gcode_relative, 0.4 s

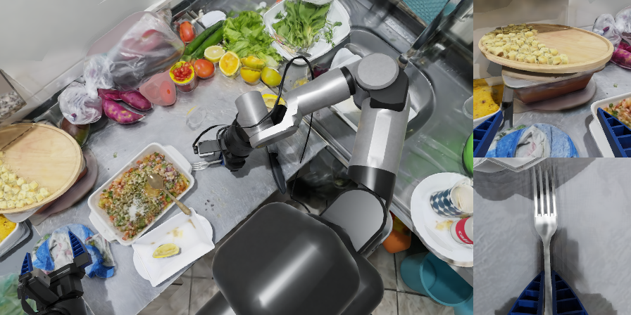R 345 -154 18, 19 29 -94, 84 -54 0, 7. L 434 321 163, 93 -24 -28, -25 -97 1, 102. Camera 123 -4 959, 20 -19 -96, -69 -73 0

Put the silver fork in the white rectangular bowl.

T1 G91 G1 X-13.3 Y-18.6 Z44.8 A0.0 B0.0 C0.0 S0.0
